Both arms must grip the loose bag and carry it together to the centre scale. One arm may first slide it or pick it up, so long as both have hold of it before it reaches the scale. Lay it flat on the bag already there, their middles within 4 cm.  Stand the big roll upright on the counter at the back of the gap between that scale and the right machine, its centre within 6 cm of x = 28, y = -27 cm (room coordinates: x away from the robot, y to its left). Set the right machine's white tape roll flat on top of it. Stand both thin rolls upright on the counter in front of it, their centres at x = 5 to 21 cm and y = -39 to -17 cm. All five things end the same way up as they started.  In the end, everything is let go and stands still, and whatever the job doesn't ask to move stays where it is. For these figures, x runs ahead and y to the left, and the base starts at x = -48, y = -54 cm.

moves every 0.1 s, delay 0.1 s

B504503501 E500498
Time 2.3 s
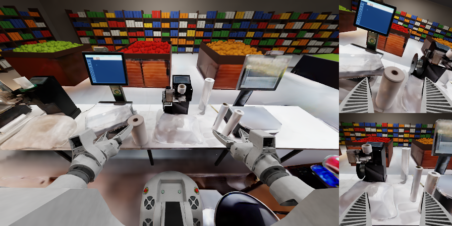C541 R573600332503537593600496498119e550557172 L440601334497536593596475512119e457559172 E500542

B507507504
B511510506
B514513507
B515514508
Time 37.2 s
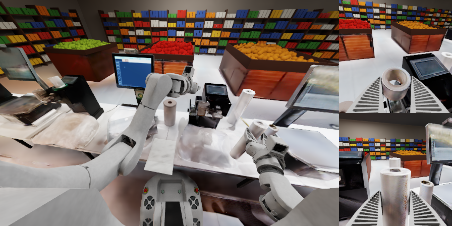C541 R614609336545521587589499454062e564572180 L544584409545543578587498451064e452581296 E500542

R464500504500491500490e499494494 L469509522498494501490
R465500503500492500490 L472513518498495500490
R464500504500492500490 L474516516498496500490
R463500505500491500490 L476521513498496500490
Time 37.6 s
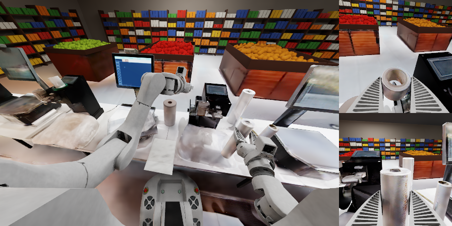C541 R599609338534521592594498465062e565570178 L533589417539546580591497458064e447580298 E500542

R464499505500491500490 L476525513497496500490
R464499506500491500490 L476527512497496500490e484499498
R464500507500492500490 L474527512498496500490e483499498
R464501508500492500490 L474527513498496500490
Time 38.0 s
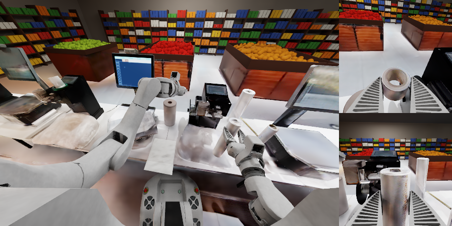C541 R585609340523521595597498477062e567569177 L524598422535549580593494463064e442580297 E500542

R465499511500492500490 L476527512497497500490
R466499513500493500490 L476527511497497500490
R466498514500493500490 L474525512498496501490
R466498514501493500490 L474525512498496501490
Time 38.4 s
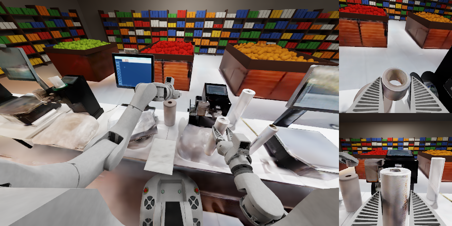C541 R571610344513522597599499487062e568572179 L515609427532552579594493467064e438579297 E500542

R466498515501493500490 L475526512498496500490
R466500515500493500490 L478525511498497500490
R466500515500494500490e495515514 L482524509498497500490
R466499515500494500490e494515514 L486521507
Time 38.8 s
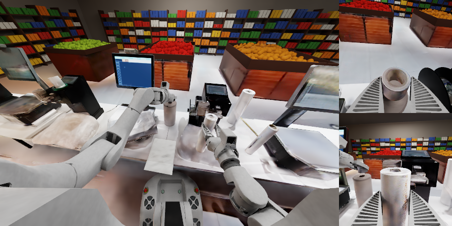C541 R557609350504521598600499496062e569577184 L507620431528555579596492472063e436579297 E500542

R468500515500494500490 L491518505
R468500516500493499490 L495513502
R467500516500493499490 L497508501
R468501517501494500490 L499504499500500501534
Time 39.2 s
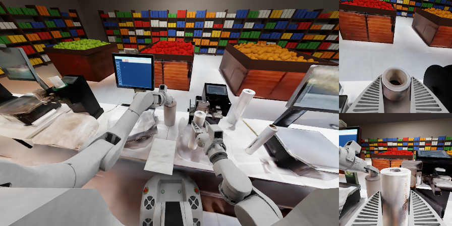C541 R543609355495522598600499505062e568583190 L504626433527555579596492473063e435579296 E500542

R469502518501494500490 L498502497500500501534
R471504520500494500490 L497496492500500500529
R472504522500494500490 L495492487500500501506
R476505520500495500490 L493486479
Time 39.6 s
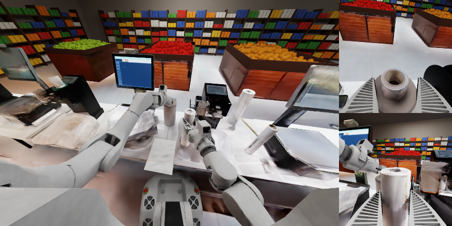C541 R531611363487521597599499514062e566589198 L504624432527554580596492473095e434580295 E500542

R480505518500496500490 L492481473
R482505516500497500490 L492479472
R489503510 L495489481
R485505514500497500490 L491490482501501500500
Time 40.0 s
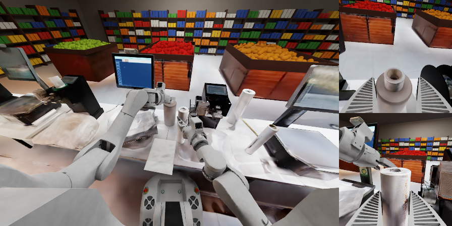C541 R524613369482521596598498518062e565594207 L501616423526554580596492473095e431584289 E500542

R477508521500495500490 L484485477502500500500
R473508525500495500490 L474490479504500502500
R474507526500495501490 L470497484506500502500
R473508526500495501490 L464501490507500502500
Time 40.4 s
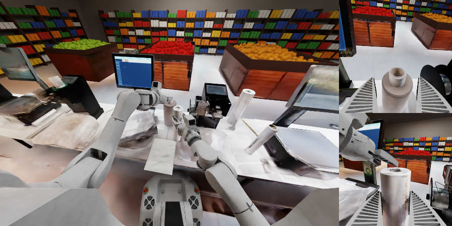C541 R515616377477521595597498524062e563597216 L494610416527550582596494473095e426586282 E500542

R474507526500495500490 L461503493508500502500
R473506526501494501490 L460504493508499502500
R474506526501495501490 L460504493508499502500
R473506525500495500490e487503530 L463504491507500502500
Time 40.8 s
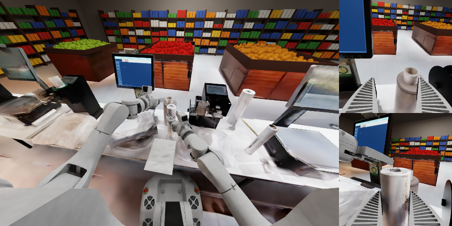C541 R505621387470521593595498531062e559600228 L480610414526540588596498473095e414586270 E500542

R473504526500495501490 L464504489507500502500
R474506525501495501490 L467504485506500502500
R475506524501495500490 L470505481505500502500
R479507521500496500490 L473506477504499501500
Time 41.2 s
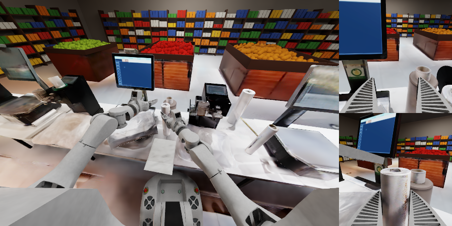C541 R495625396464522591593498537062e555601239 L466610411525532591596503473095e406585257 E500542

R483508519 L475506475503499501500
R486510514 L478507471502500500500
R489512511 L479507469502500500500
R493508508 L480508467
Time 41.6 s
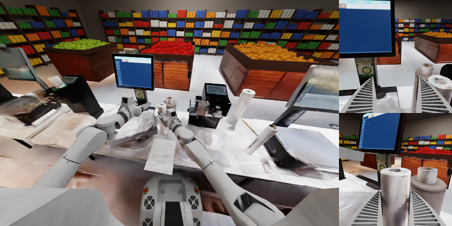C541 R489630402461522590592498540062e552600247 L455611401523527593597504475095e401582244 E500542

R496504505 L480507467501500501500
R498501502500499501525 L481507467501499500500e499493461
R500500499500499501525 L481508467e501493461
R503495494500500500522 L483507470501500500500
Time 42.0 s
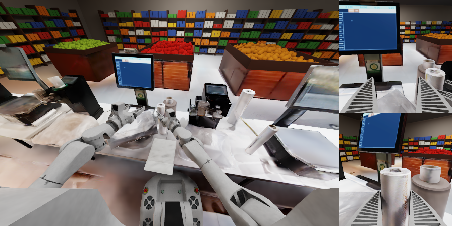C541 R487631404461521590591498540072e551600249 L446612390522525594597504476095e398579230 E500542

R506493489 L485506474
R510488481 L491505483
R512485478 L497504491
R513486480 L499501495
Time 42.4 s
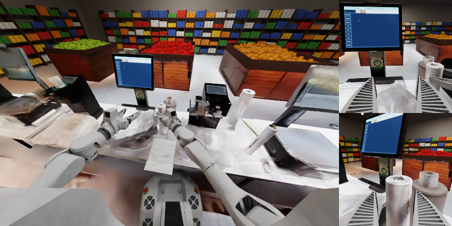C541 R488624399460519590591498541084e553601244 L441613382522524595597504476095e398576220 E500542

R512490483 L498499496
R508497489 L499499498
R507499492
R507497492
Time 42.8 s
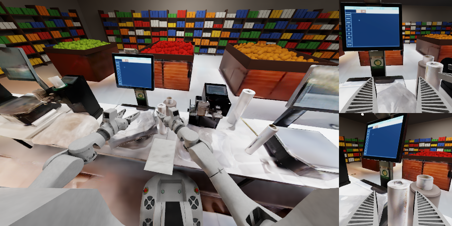C541 R491619393460520590591498541084e556601238 L441614381522524595597504476095e398576220 E500542

R507497492
R507499493
R507500495
R506501496
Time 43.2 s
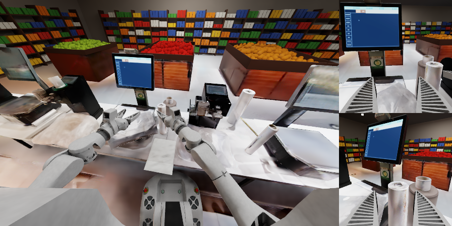C541 R492616390460520590591498541084e557601235 L441614381522524594597504476095e398576219 E500542

R505502496
R505501496
R505501496
R505502497
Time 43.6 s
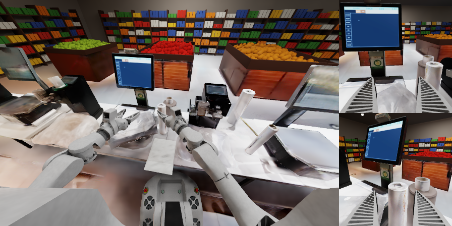C541 R493614389460520590591498541084e558601234 L441614381522524594597504476095e398576219 E500542

R504504499
R503504500
R503504500
R503504500
R503504500
